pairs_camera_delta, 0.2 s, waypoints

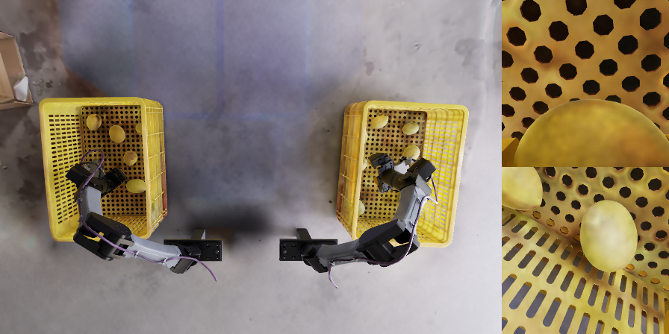R 450 6 1358, -30 -30 90, 38 83 40, 79. L -541 57 1451, -5 -7 100, 79 -61 -1, 66. Camera 1500, 0 14 -99

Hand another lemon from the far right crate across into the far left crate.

R: position x=-7 y=+5 z=+30 rotation rx=-5.5 ry=-1.6 rz=+1.8 grip=+1 | L: position x=-16 y=+6 z=+19 rotation rx=-2.8 ry=-4.0 rz=-2.6 grip=-6
